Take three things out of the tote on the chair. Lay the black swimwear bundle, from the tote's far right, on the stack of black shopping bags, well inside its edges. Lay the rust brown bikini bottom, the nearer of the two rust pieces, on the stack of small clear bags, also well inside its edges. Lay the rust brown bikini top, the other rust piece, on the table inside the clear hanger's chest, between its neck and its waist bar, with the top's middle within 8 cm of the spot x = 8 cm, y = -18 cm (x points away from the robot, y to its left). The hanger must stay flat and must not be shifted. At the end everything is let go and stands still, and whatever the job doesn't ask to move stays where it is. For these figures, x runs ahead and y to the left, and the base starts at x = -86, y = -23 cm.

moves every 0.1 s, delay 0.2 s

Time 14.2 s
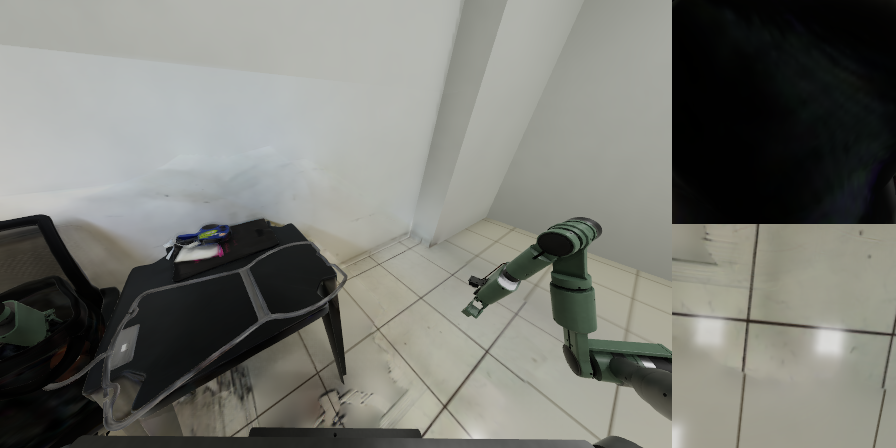C530 R613639351500596528576481563077e645622302 L279657338472591530436460565068e304572236 E500530

L500488496
L501488496
L501488496
L500488496e502503497
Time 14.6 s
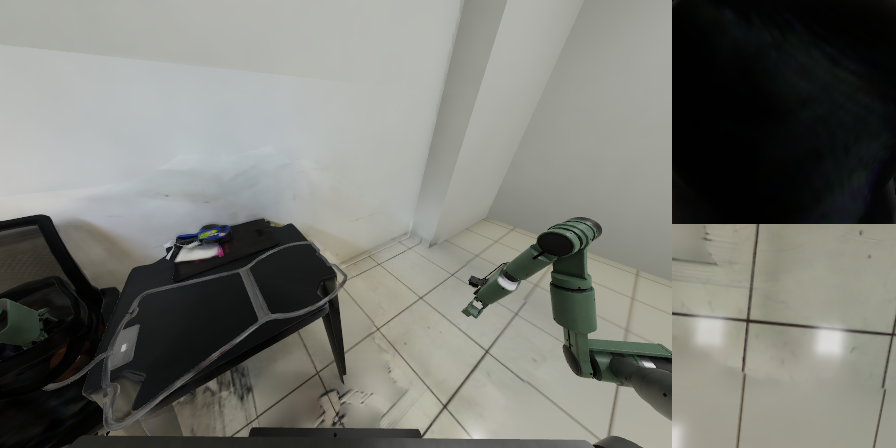C530 R613639351500596528576481563077e645622302 L279653337472591529436459565068e304571234 E500530

L500488496e502504497
L501488497
L500494499
hold
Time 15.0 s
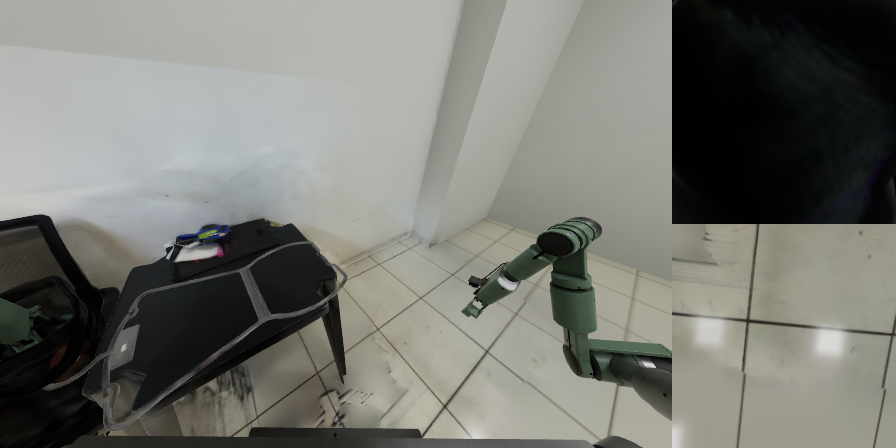C530 R613639351500596528576481563077e645622302 L279648335472591529436460565068e305571233 E500530

hold
hold
L501495499499501500500e500499501
L503482498498503501500e499496502
L506467497497506502500e498494504
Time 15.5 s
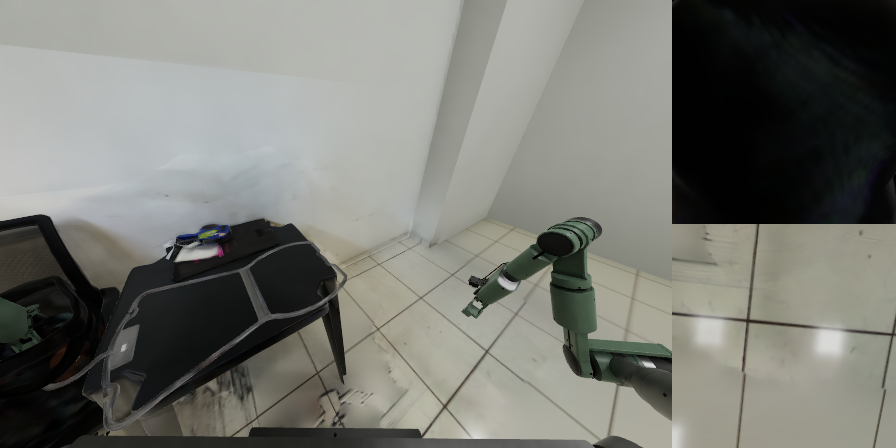C530 R613639351500596528576481563077e645622302 L279647334472592529436460566068e305571232 E500530

L510454494495509502500e497492506
L516446489493511502500e497490508
L521442484492514502500e497490509
L524443479492517502500e497491508
